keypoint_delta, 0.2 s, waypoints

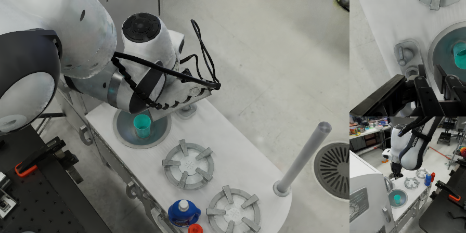R -9 913 539, 14 98 15, -90 19 -39, 17. Camera 1052, 0 88 47, 100 0 0

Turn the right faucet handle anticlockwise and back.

R524516494510494517485501501
